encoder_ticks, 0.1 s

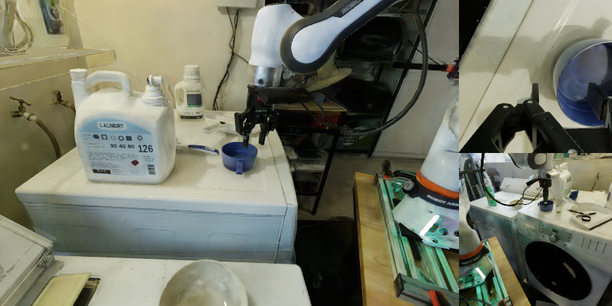R joints -15 -4 27 -134 6 134 44, 501 115 191, 3 5 -100, 60 80 6, 56. Camera 323 689 479, 36 -80 -48, -90 -42 3
1878,2002,2353,529,2111,3574,2552,56

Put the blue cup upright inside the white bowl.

1876,2010,2353,511,2107,3599,2557,16
